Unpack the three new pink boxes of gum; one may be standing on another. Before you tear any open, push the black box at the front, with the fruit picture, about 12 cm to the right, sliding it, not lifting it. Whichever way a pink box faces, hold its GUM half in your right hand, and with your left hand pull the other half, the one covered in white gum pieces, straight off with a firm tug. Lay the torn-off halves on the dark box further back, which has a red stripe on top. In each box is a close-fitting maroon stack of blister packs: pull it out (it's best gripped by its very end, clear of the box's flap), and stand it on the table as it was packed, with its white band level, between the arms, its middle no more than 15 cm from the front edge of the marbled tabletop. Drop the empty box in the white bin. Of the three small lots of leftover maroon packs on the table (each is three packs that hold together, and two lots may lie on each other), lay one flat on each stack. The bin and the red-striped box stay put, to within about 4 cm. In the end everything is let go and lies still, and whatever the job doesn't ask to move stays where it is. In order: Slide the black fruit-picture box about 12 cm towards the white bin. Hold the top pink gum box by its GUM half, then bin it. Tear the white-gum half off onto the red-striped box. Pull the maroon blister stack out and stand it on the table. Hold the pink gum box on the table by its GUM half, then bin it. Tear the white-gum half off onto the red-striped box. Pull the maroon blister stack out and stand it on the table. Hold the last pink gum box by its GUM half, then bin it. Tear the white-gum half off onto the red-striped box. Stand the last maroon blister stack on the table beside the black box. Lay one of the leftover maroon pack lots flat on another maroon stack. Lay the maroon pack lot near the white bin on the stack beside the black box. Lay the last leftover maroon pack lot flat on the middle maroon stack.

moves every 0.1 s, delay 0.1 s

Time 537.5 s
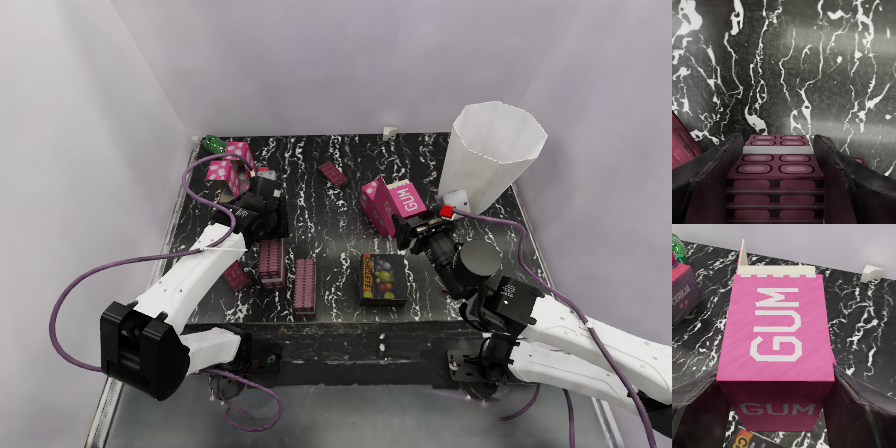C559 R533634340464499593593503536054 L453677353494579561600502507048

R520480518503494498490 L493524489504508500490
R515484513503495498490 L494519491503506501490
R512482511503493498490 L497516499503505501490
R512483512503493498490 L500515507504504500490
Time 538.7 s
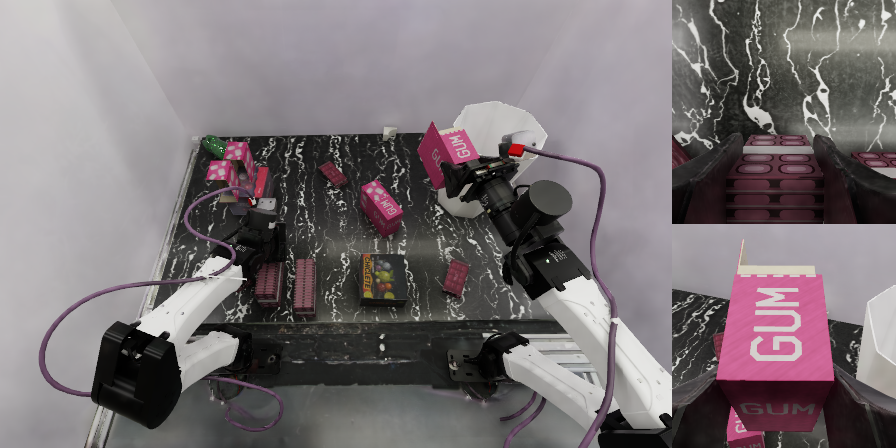C559 R557618359469492595595502531054 L450693346499577564600501501048

R520482521501494499490 L499504508
R515487516501495500490 L499505507
R513492515499493499490 L499506506
R514495517497493499490 L498505505
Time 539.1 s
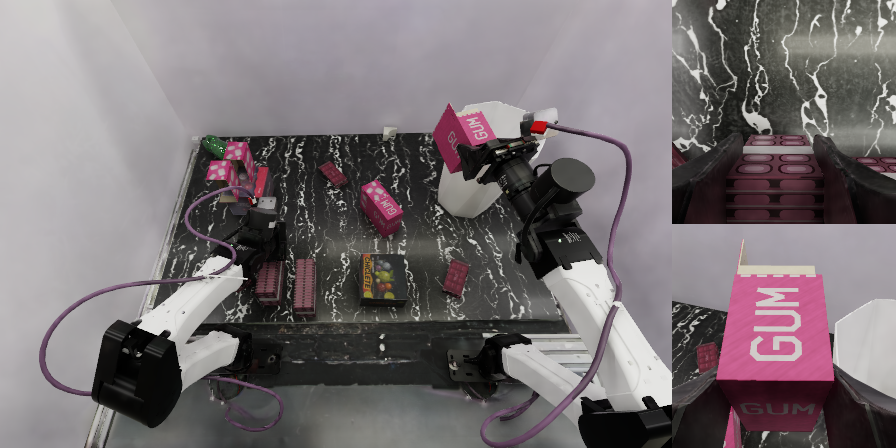C559 R565614366470492595595501530054 L451693348499576565600502500048

R522493523496494498490 L499502504
R517495517497496499490 L499500502
R514501516495495498490
R515505516493494498490
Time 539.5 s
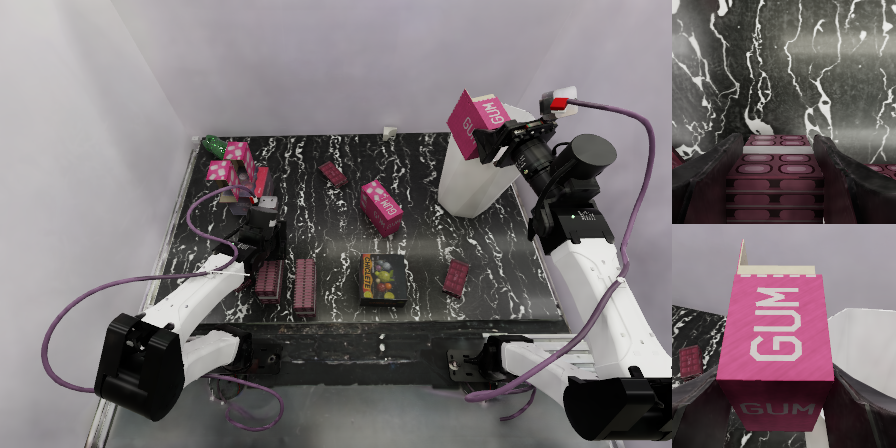C559 R574612374471495596596501529054 L450693349499576565600503499048

R523504523492495497490
R520506518493496497490
R517510516493496497490
R512510513493495496490
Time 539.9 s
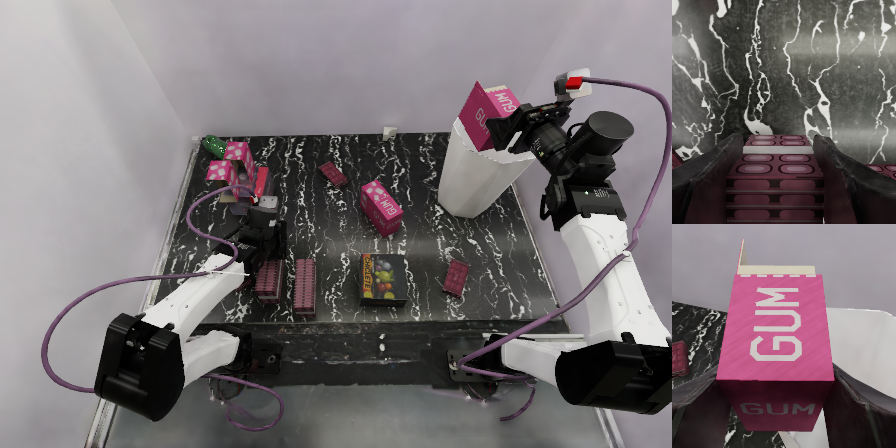C559 R582612381471502596596503529054 L450693349499576565600502499048

R516506515494496496490
R517506514494497496490
R511507509494496497490
R507507506495496497490
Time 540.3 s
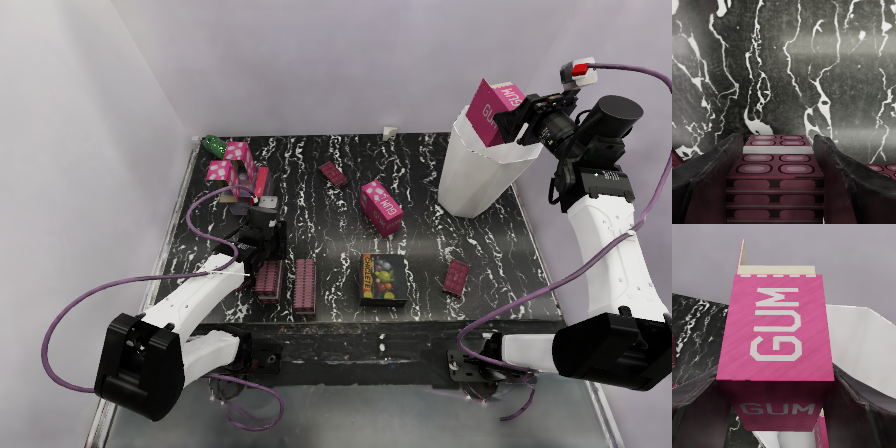C559 R589613387472507596596502528054 L450694349499576565600503499048

R505506504496496498490
R505505504497496498490
R505505504497496498490
R505504504497496498490
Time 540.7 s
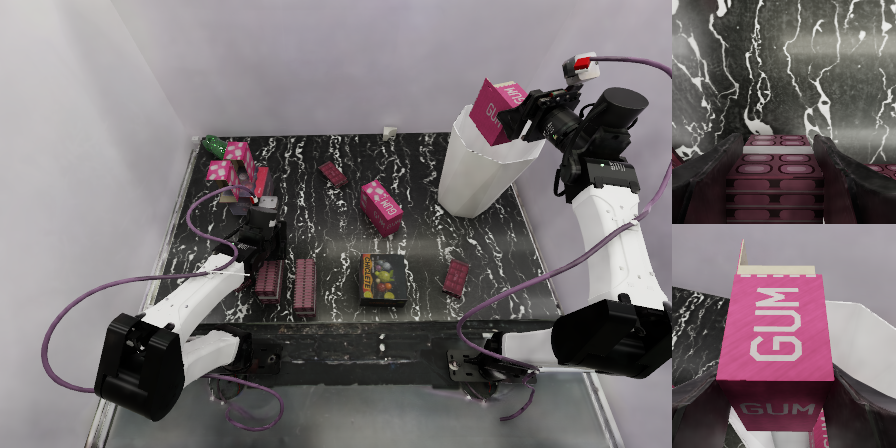C559 R591614389472511595596502528054 L450694349499576565600503499048

R505504504497496498490
R505504503498497498490
R502504501498497498490
R500504499499496499490
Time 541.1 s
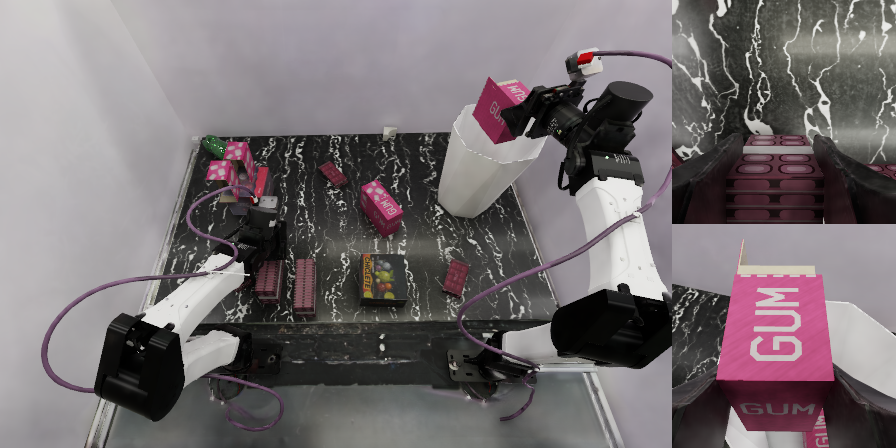C559 R593614390472512595596502528054 L450694349499576565600503499048

R498502499499496499490
R498501498500496499490
R498501499500497499490
R498502498500497499490
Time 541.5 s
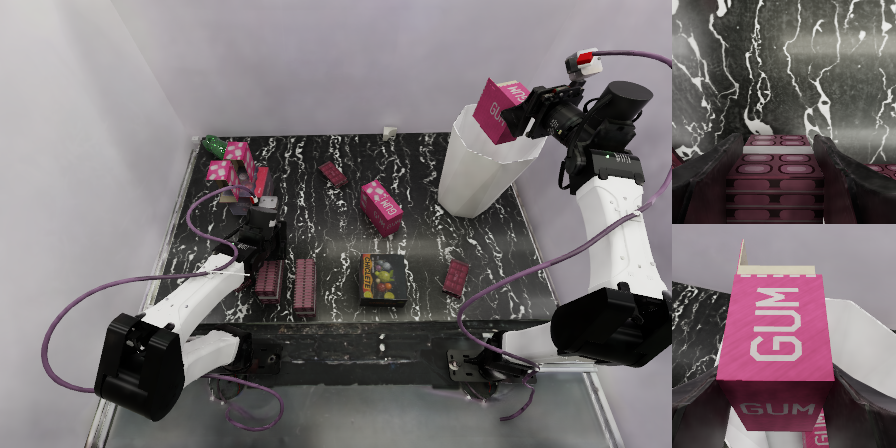C559 R593614390472513595596502528054 L450694349499576565600503499048

R499502499500497499490
R499502499
R500502499
hold
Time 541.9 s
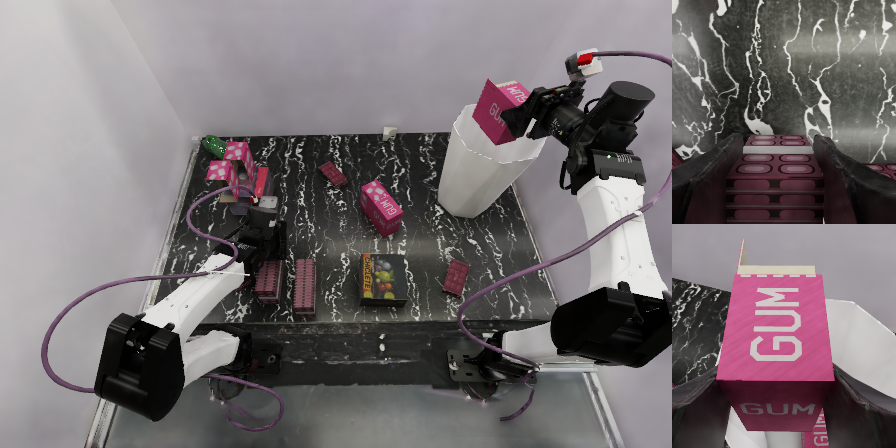C559 R593614390469513594595501531054 L450694349499576565600503499048

hold
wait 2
L500502500
L501505500
L501507500501500499490
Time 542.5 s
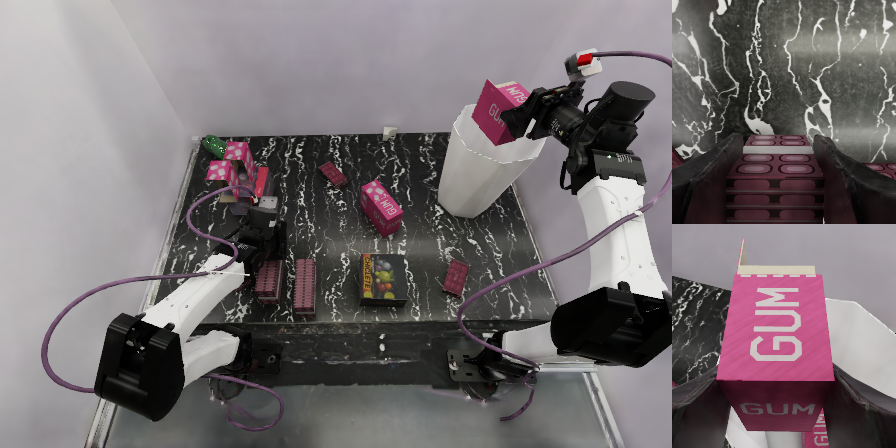C559 R593614390469513594595501531054 L450694348498577564600503499048

L501507502
L502505504503500499490
L503502507505500498490
R500501501499500500531 L503500507505500498531
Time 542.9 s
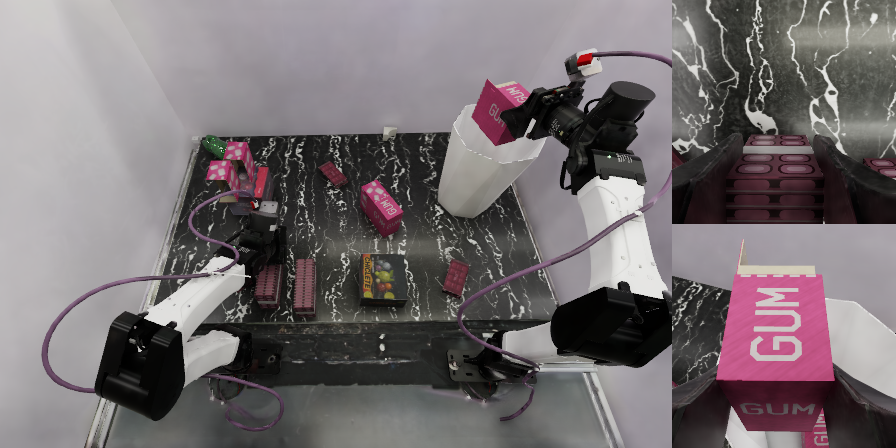C559 R593614390469513594595501531054 L450697347498577564600503499048

R500501501499500500531 L503500505503500499531
R500501501500500500529 L502500503502500499530
L502501502
R500498499 L501501501
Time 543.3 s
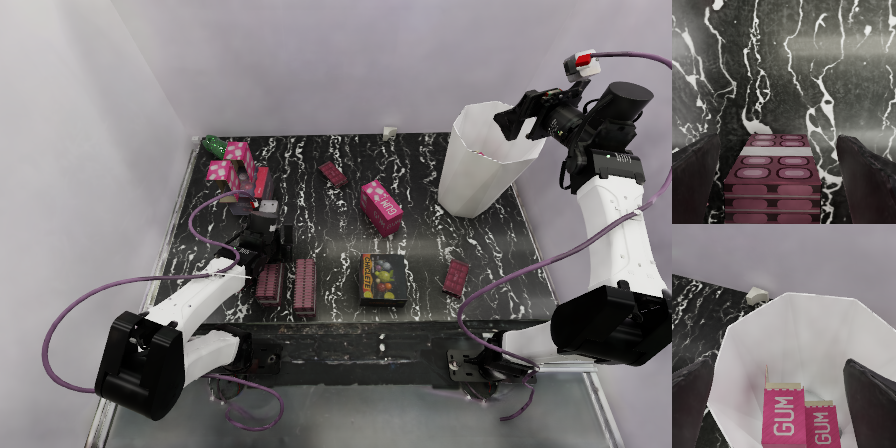C559 R593615390469514594595502531084 L450697348499575566600502499078

R500498499
R500498499 L501502499
R503493489 L501491505
R505489479 L501480512
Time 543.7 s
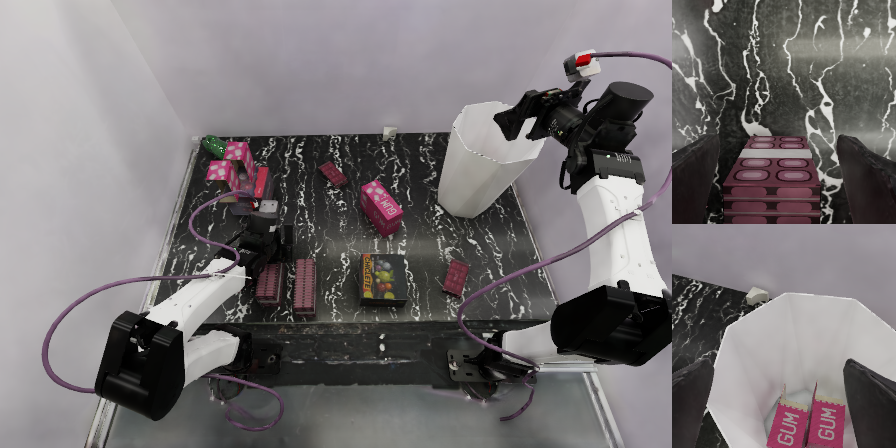C559 R593615390469514594595502531084 L450697348499575566600502499078

R496497470500499500509 L503469521499497500500
R482505463500497500509 L506460529499495500500
R472514463500496500507 L506463528498494500500
R469522468500495500500 L507470525496491501515
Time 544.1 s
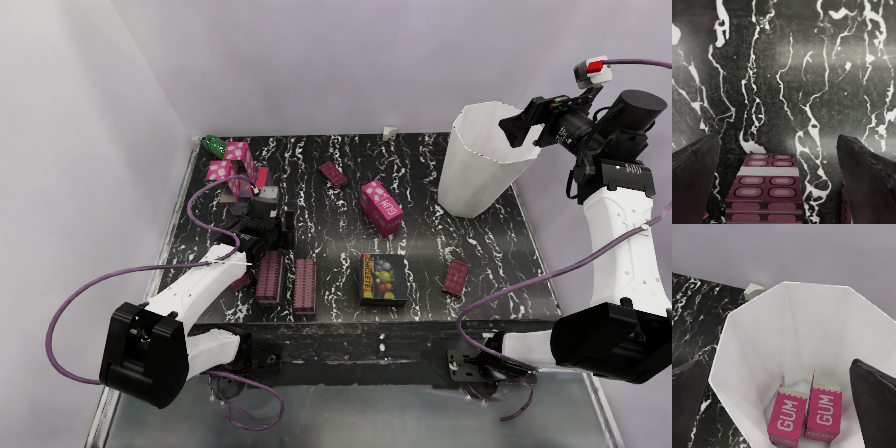C559 R594615383470514595596502530092 L452688356499574567600500501078

R468525474500496500500 L507475524494487501515
R469526476501496500500 L510475527493485502510
R477516483 L508481519495487502500
R478514483503499499500 L507480518495486502500
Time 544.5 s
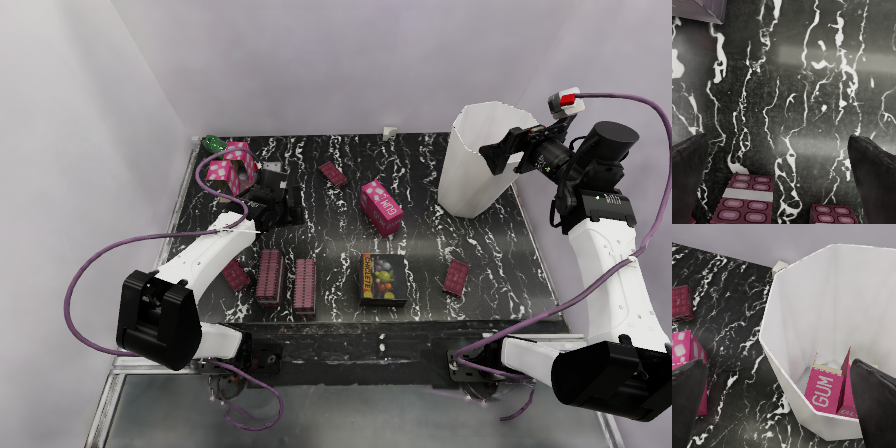C559 R584624374465516592594503535092 L456680367493576565599500510092

R477514483503499499500 L505480517494485502500
R472523479 L508474526494484501500
R479517484 L506480519496487502500
R480518488502500501500 L505482513495487502500
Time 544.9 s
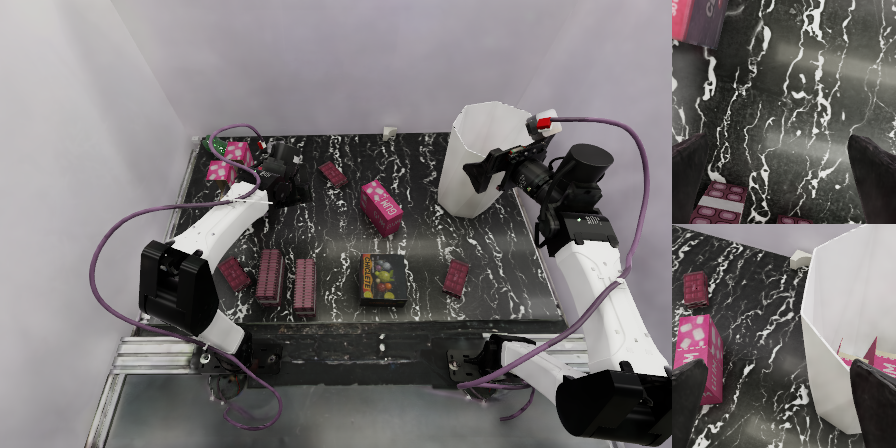C559 R574631367461517591592501539092 L461672378486577562597499524092

R479520492503500501500 L504484510494487503500
R473529490 L507478518494486502500
R478522492 L504484513495488502500
R479518497503501501500 L501488507494489503500
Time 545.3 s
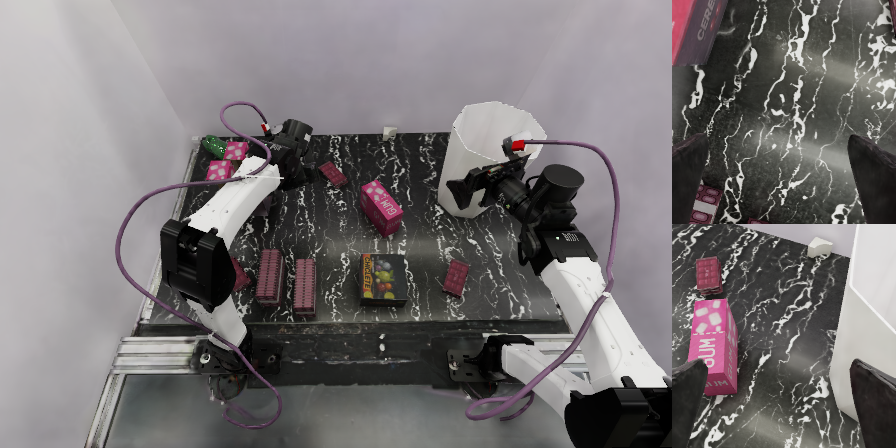C559 R566640363458518589591501542092 L465667386481579559594498534092

R480517502504501502500 L500489502493489503500
R474526503503500502500 L503485508494489503500
R479522502 L502488504495492503500
R480522507 L499494498495493504500
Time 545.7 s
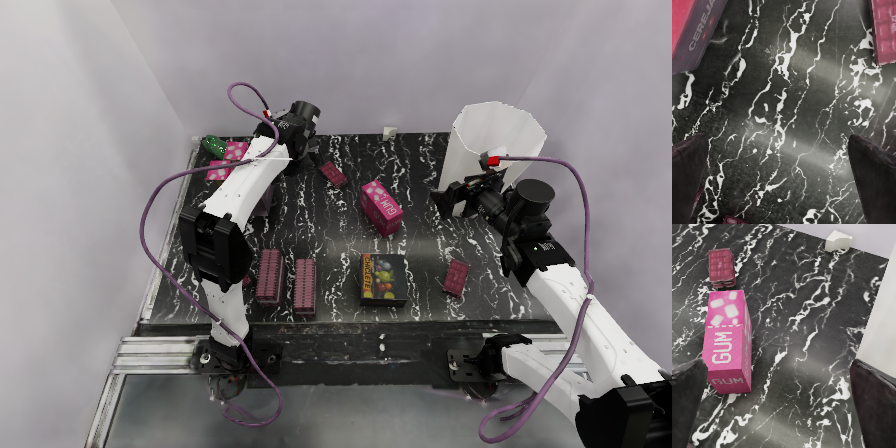C559 R560646363457517589590500544092 L467663391477580556591497541092

R480522510503502502500 L496496493494494505500
R474529511502501502500 L498493497495494504500
R479524508 L498494497497495504500
R480522509502501502500 L496498493496497504500
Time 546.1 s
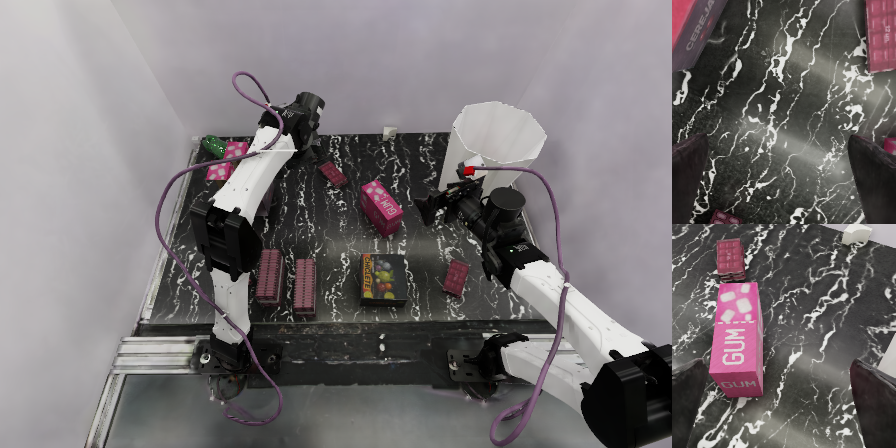C559 R552657365455520587589500546092 L469661393475581553589498546092

R479519510504501503500 L495500489496498505500
R473526511504501503500 L495499491497499504500
R478523506502500502500 L496498494498499504500
R481519506503501502500 L497498494499499504500
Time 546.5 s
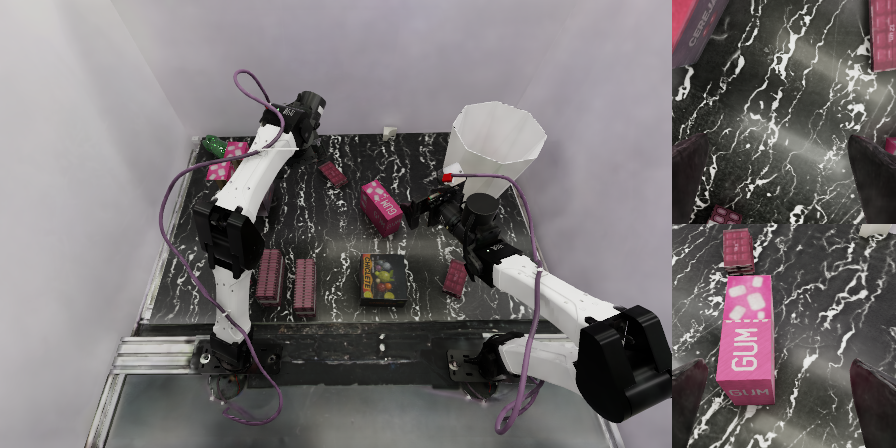C559 R544667368454521586588500547092 L468661392473582551589500546092

R484511507505501503500 L497498495499499503500
R482513508505501503500 L498498497
R482518505502500503500 L498498499
R486513502502501503500
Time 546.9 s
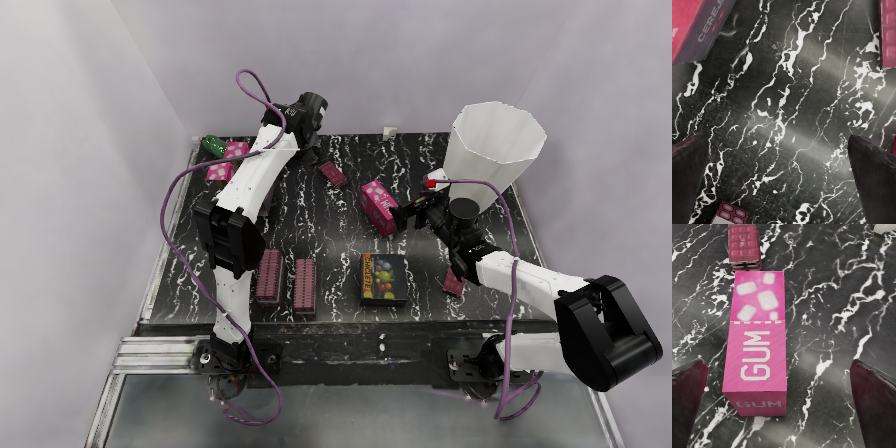C559 R540672370454519586588499548092 L467661390471582550588503547092

R489506502503501503500
R491505501503501503500 L500503501
R492506501502501503500 L500502501
R493508500
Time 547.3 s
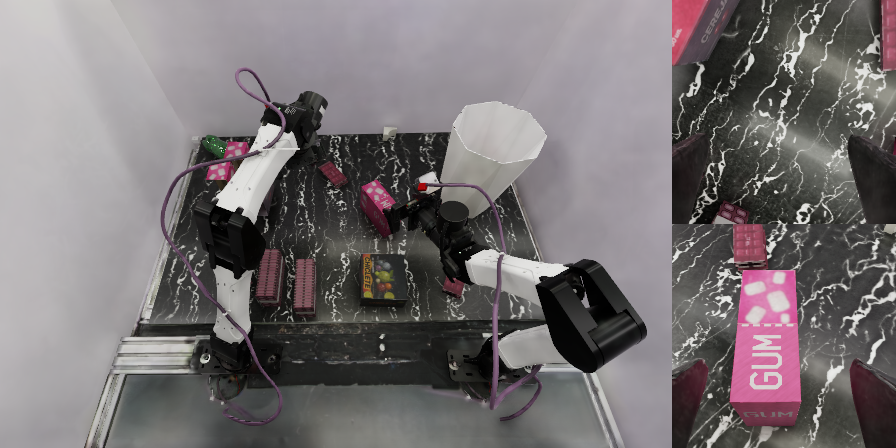C559 R537674372453517587588499548092 L467661390471582550588503547092

R493508499
R492508499
R492508498
R494506498
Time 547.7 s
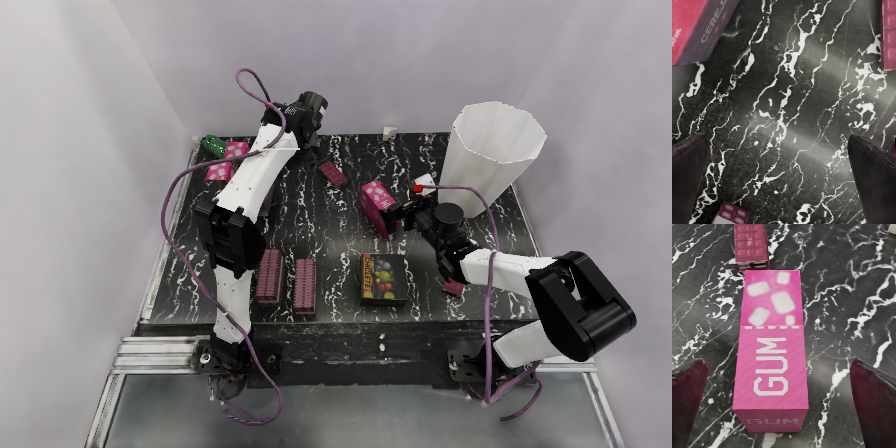C559 R535676373453516587588499547092 L467661390471582550588503547092

R497503497
R498501498
R499501497
R499502497
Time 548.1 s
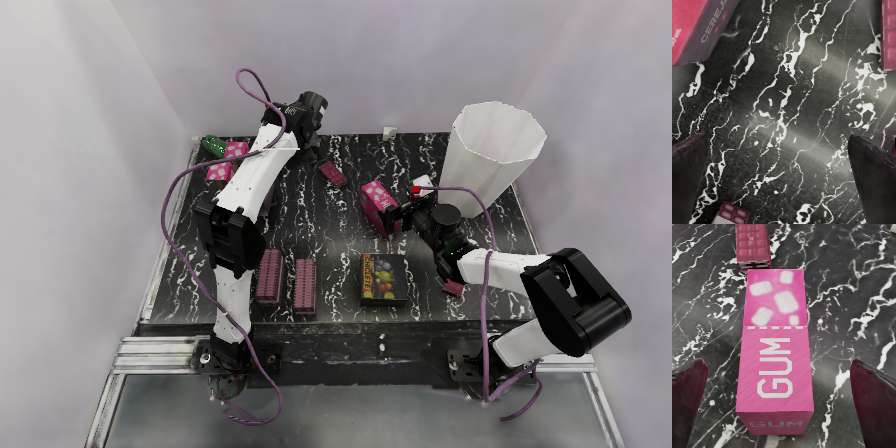C559 R535676373453516587588499547092 L467661390471582550588503547092

R499503497
R498503497
R499503497
R499502499
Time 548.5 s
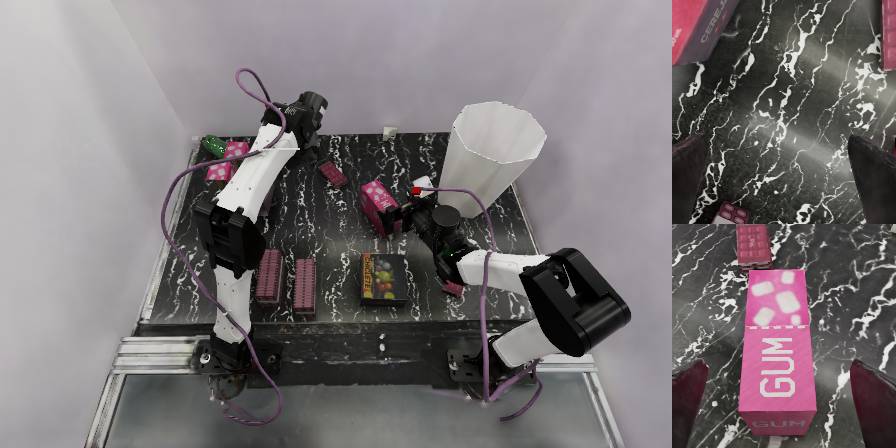C559 R534677372454515587588500547092 L467661390471582550588503547092

hold
hold
hold
R499509502500499500500
R498517504500498499500
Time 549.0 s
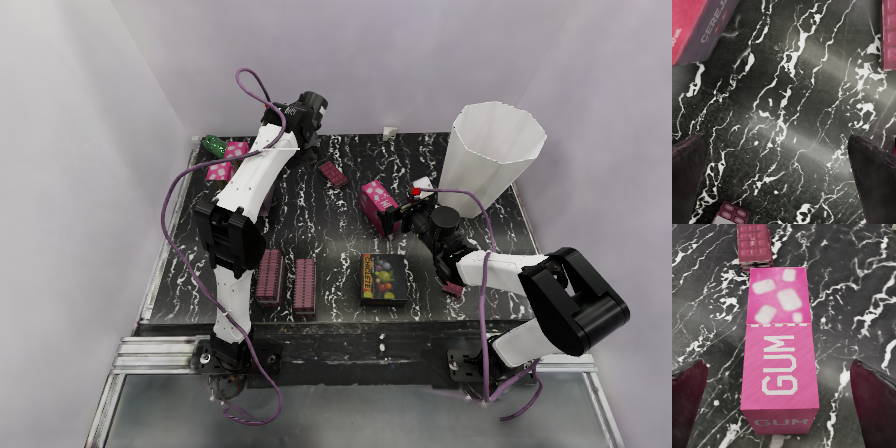C559 R534677372454515587588500547092 L467661390471582550588503547092

R496529506
R494535507500497499500
R494528506501497500500
R495518505503497501500
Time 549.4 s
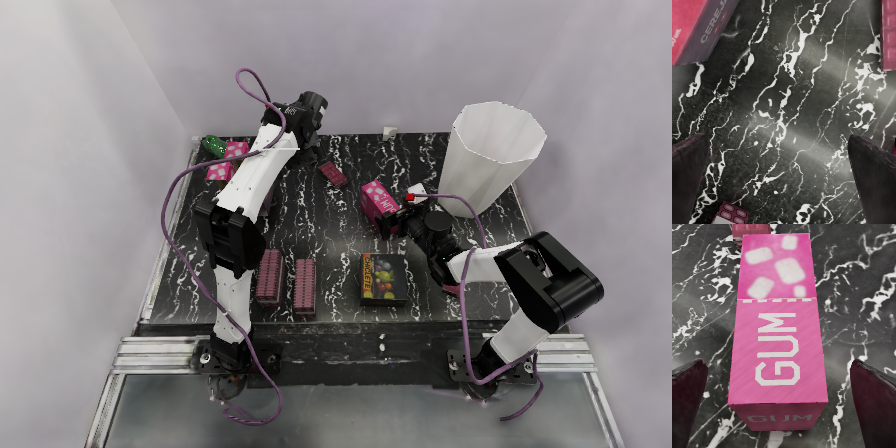C559 R533689374454519587588500547092 L467661391471582550588503547092

R496502503505497502472
R497492502505497503472
R498491501504498502480
R499493501503498501500
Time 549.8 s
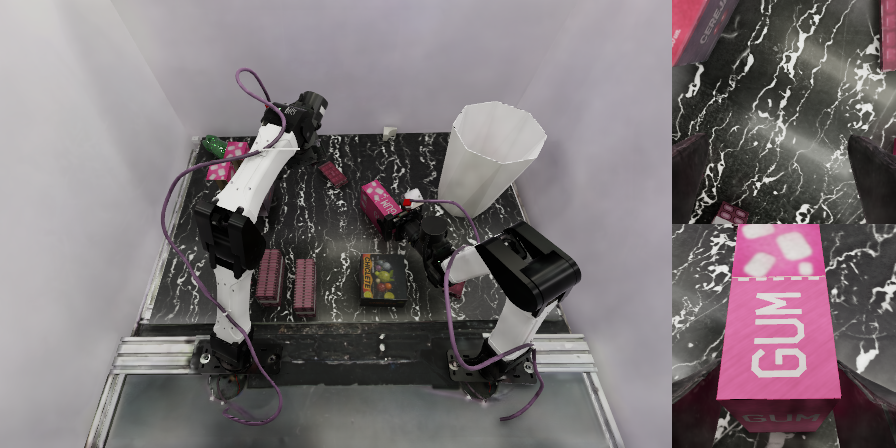C559 R532692374453517587588501548064 L467661391471582550588503547092

R499495501
R500497500
R500498500
R501498500501499500460
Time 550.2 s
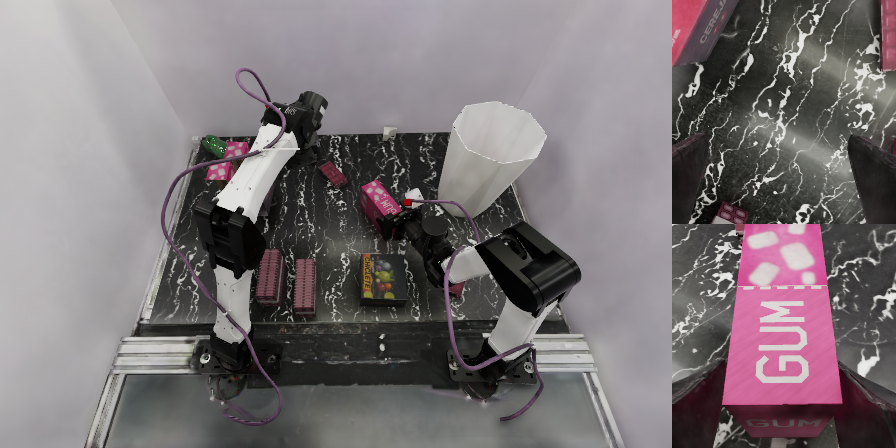C559 R532692374452516586587501549064 L467661391471582550588503547092

R501499501500499500460
R500499500500499500460
R499499500500499500460
R499499500500500500460
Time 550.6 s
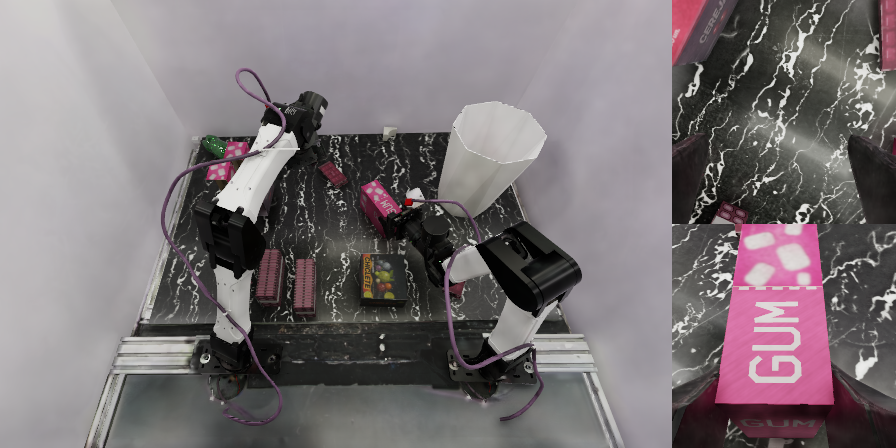C559 R533691374452516586587501549054 L467661391471582550588503547092

R499490500
R499480499
R488473493
R477465487
R472462486503501501490
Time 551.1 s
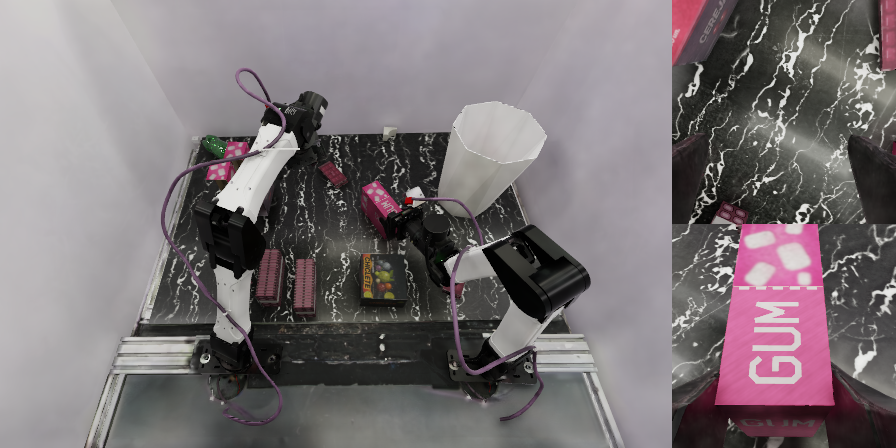C559 R532690372453521586588500548054 L467661391471582550588503547092

R464459484505501503490
R463455487507502504490
R462451489508504506490
R471452496508505507490
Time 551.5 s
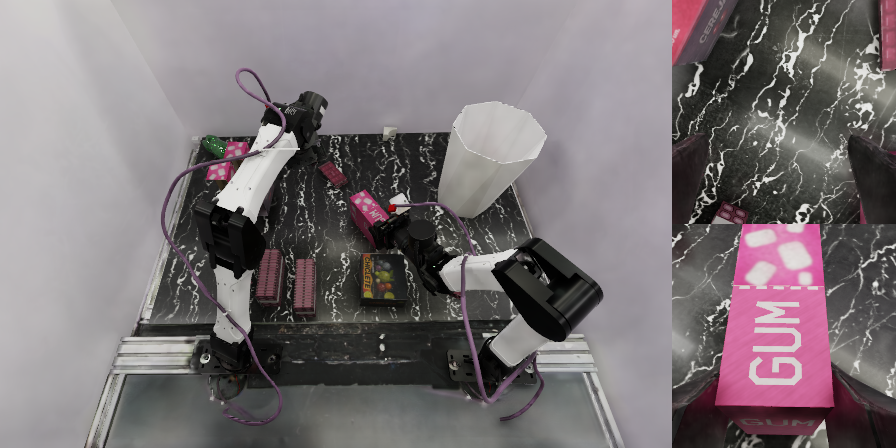C559 R521689363450527582585497552054 L467661391471582550588503547092

R470448496509506509490
R469444497510507510490
R464439494510508511490
R469440497510506512490
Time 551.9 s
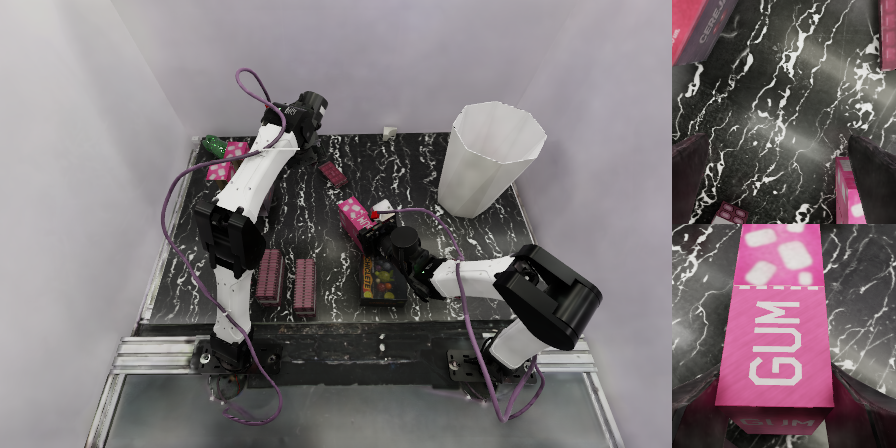C559 R513688357451530582585494553054 L467661391471582550588503547092

R468437496511506513490 L506501494
R469436497511508513490 L512502488
R468435496511509513490 L515502484
R466435494510508514490 L523501476
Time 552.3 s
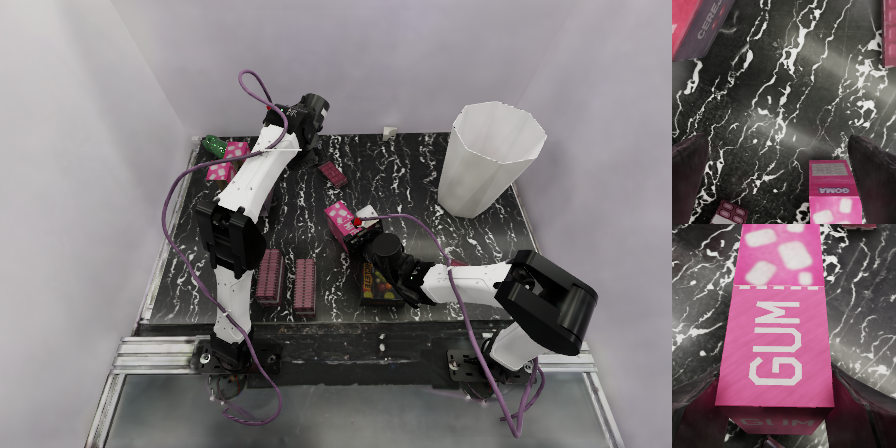C559 R504684352451529582585492553054 L470664389471583548589505546092

R468439495509507514490 L525496471503499500500
R477446500508508513490 L521492472504498500500
R487453505507509512490 L516490475506497499500
R493458509507509512490 L508492481507496499500
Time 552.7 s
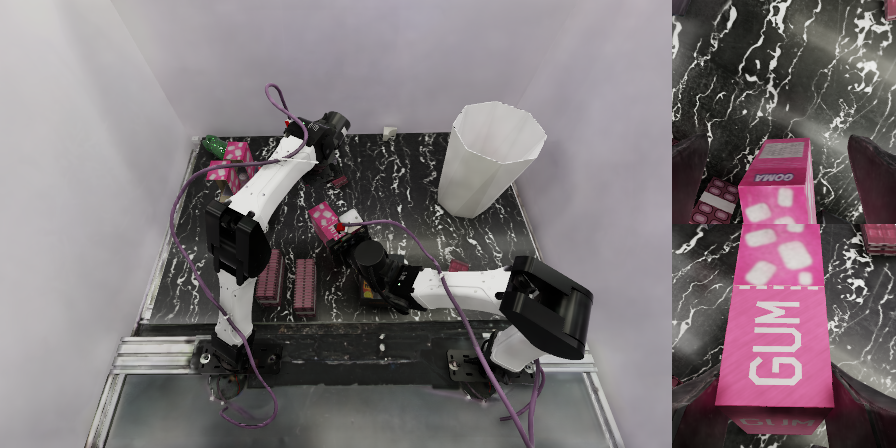C559 R495678347449526582584493554054 L479668380472584546590506543092

R496462510506508512490 L502495484506496500500
R495462510506507512490 L501495489506496500500
R494461510507506512490 L502494493506497500500
R493460509507506512490 L500494493506497500500
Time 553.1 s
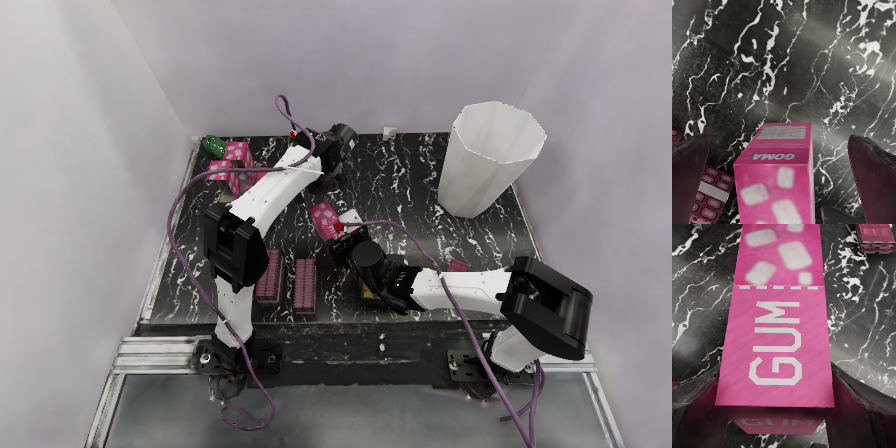C559 R496678348452526584585493552054 L481671376471584546589506545092

R493462509507505512490 L498491495506498500500
R495468507506504510490 L498489495506498500500
R496478503504502508490 L498488496506498499500
R498487500502500505490 L499490495506498500500
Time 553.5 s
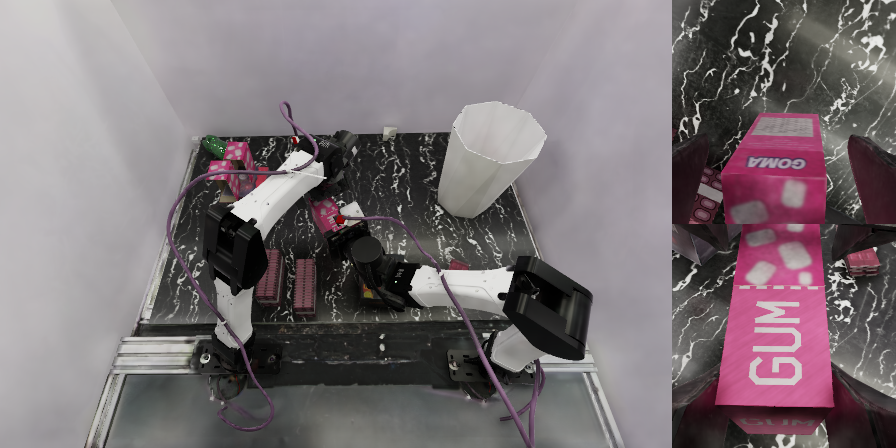C559 R495670351455518588589497546054 L482673374471584546589505546092

R499493499 L499492493505499500500
R499495498 L499491494505499500500
R499496498 L498488496505499500500
R499497498 L496485499505498500500
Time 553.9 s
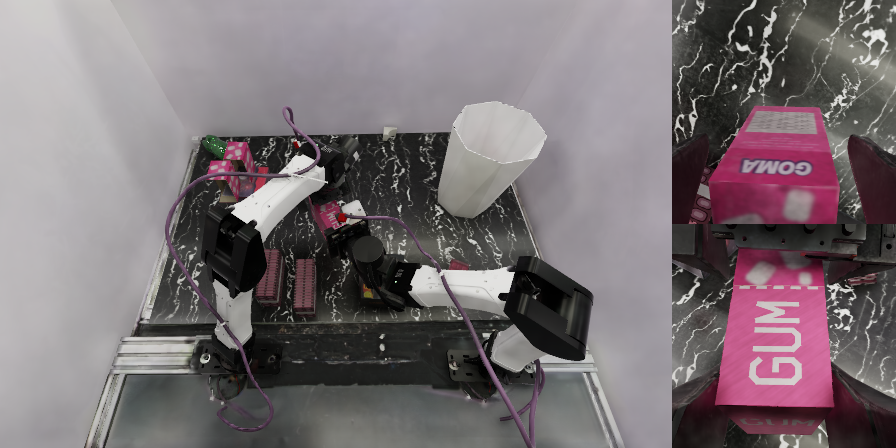C559 R495669351455516588589499546054 L482675373471584546589505546092

L496485499505498500500
R499502499 L495485499505498500500
R498503499 L495485499505499501500
R499504499 L496486498504499501500
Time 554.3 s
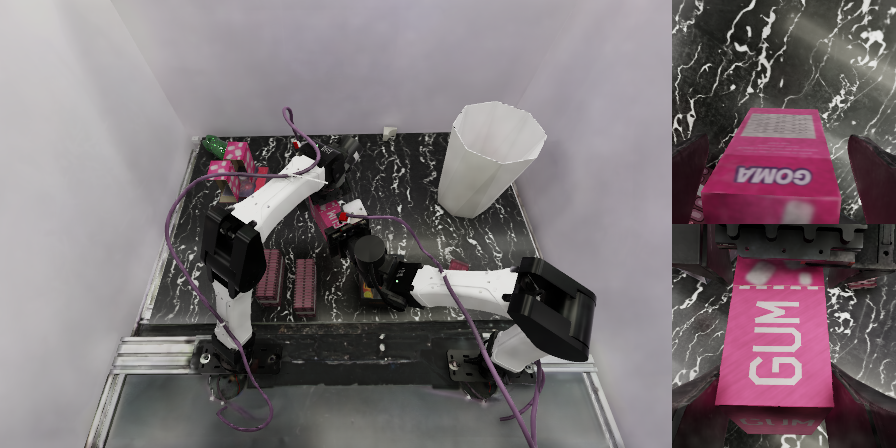C559 R495668351454515588589499546054 L482673373471583548588504547092

R500503499 L497491498503499501500
R500503500 L498498498
R501503500 L498503499
R501503500 L499504499
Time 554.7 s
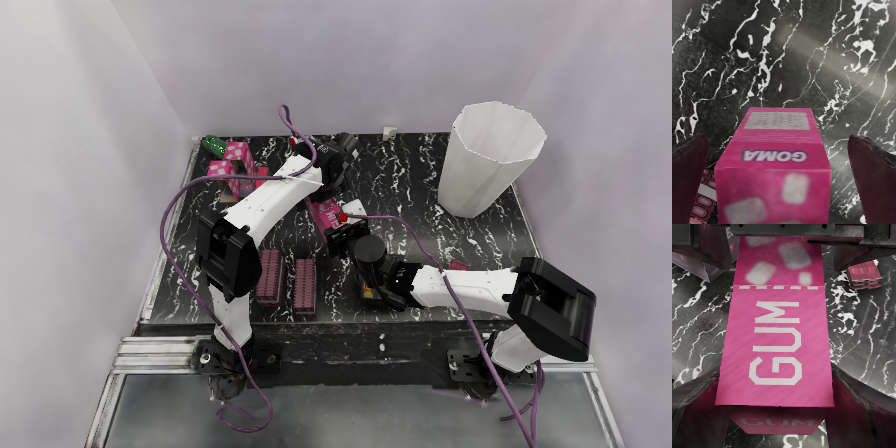C559 R494668351453515587588499547054 L482670373471581551588502548092

R501503500 L499504499
R501503500 L499504499
R501503500 L500504499
R501503500 L499504499
R501503500 L500503499
R501503500 L500503499
R501503500 L500503499
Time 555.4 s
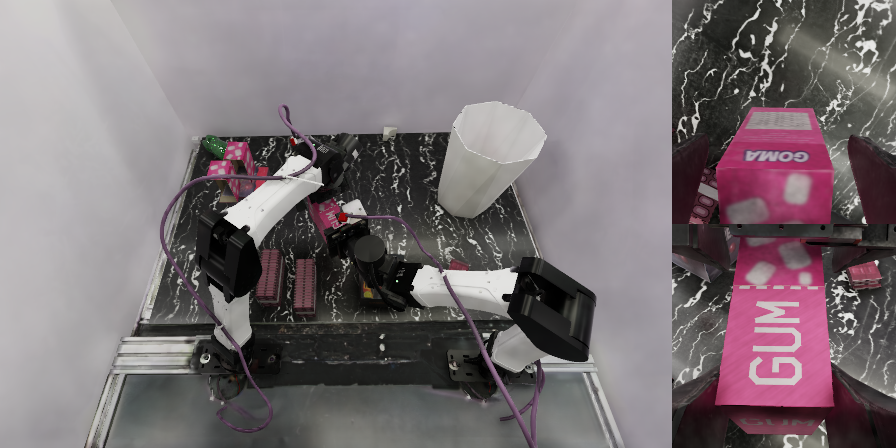C559 R494668351453515587588499547054 L481670373470581550588503548092

R501503500 L500503500
R501503500 L501503500
R501503500 L501500500500500499500
R501503499 L501498501502500499500
R501503500 L501495501503500499500
R501503500 L501493501504500498500
R501503500 L503490503505500498460
